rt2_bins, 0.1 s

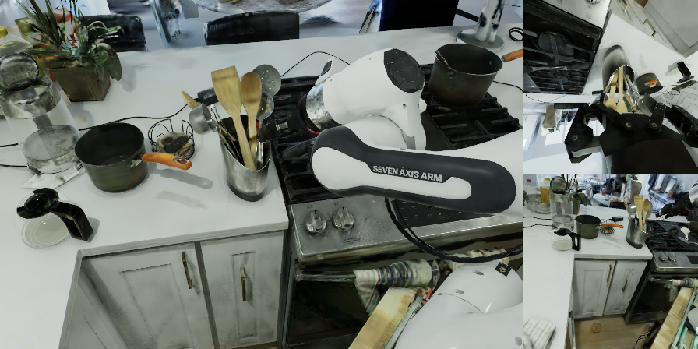R 458 -117 236, 68 -8 -73, 26 96 14, 89. Camera 59 396 768, 46 -53 -71, -76 -65 -1

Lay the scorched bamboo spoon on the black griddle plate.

0 131 125 129 128 122 126 0
